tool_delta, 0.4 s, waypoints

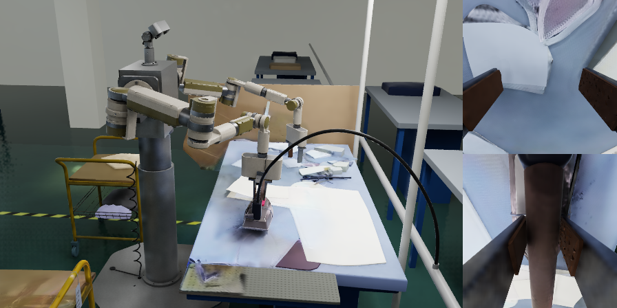R 109 741 1559, -4 100 3, -98 -4 20, 30. L 336 821 2196, -1 100 0, 42 0 -91, 83. Camera 869, 0 34 94, 100 0 0

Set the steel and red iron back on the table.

R607511524503503501470 L500500500500500500501
